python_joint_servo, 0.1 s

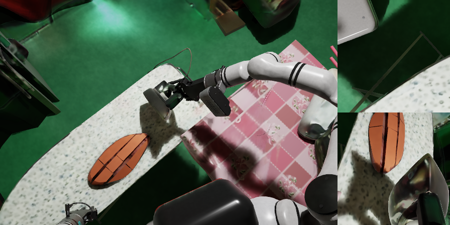R joints 42 67 -141 -76 -62 -35 60, 431 -154 180, 33 55 -76, 71 38 59, 26. L joints -21 -56 150 131 143 56 -59, 211 265 121, 23 -8 -97, 34 94 0, 21. Camera 119 26 1038, 29 -13 -95, -41 -91 0
right.servo_j([0.740, 1.164, -2.460, -1.330, -1.088, -0.612, 1.048])
right.gripper.move(0.026)
left.servo_j([-0.370, -0.983, 2.612, 2.283, 2.489, 0.985, -1.033])
left.gripper.move(0.021)

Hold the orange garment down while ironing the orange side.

right.servo_j([0.761, 1.152, -2.488, -1.332, -1.063, -0.593, 1.482])
right.gripper.move(0.000)
left.gripper.move(0.022)
